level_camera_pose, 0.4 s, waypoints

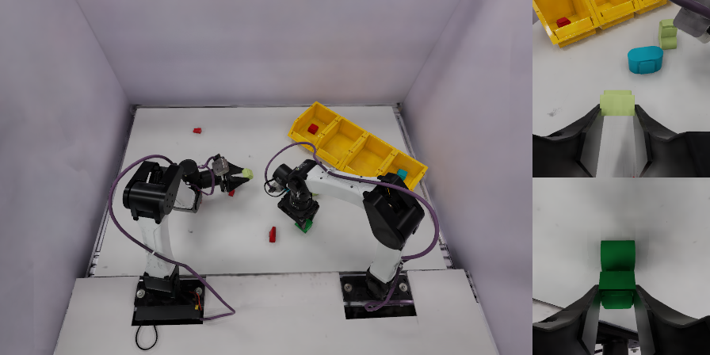R 136 888 366, 1 100 -1, 68 0 73, 31. L -64 851 522, 95 2 30, 30 11 -95, 31. Camera 931, 1 86 51, 100 -1 0
R534722342501600499568500573031 L484713380595502530530511405031

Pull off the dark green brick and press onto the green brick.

R533720342499600501569500573000 L484713380596502529529512405000
